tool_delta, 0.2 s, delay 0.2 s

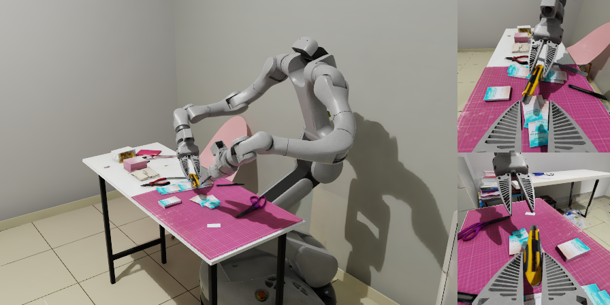R -155 758 1769, 23 57 -79, -96 1 -27, 35. L -87 723 1648, -41 64 65, 84 -2 55, 51. Camera 841, 0 34 94, 100 0 0

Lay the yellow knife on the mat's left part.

R514505513507500493465 L509489506493498508501
